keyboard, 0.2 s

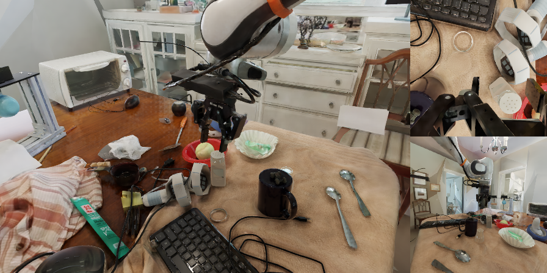R 15 337 529, -14 98 -11, -74 -3 67, 58. Camera 518, -1 51 86, 100 2 0

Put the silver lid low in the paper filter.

> d4 f20 s16 k1 e4 j1 x1
